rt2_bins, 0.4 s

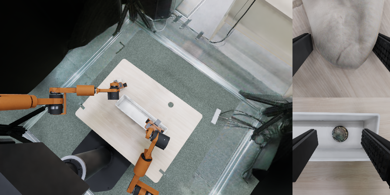R 468 -196 178, 23 0 -97, 0 -100 0, 56. L 534 211 10, 13 22 -97, 86 -52 0, 71. Camera 375 -192 1202, 19 15 -97, 62 -78 0

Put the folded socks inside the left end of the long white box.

0 128 128 128 128 128 128 59 128 130 123 128 128 128 2
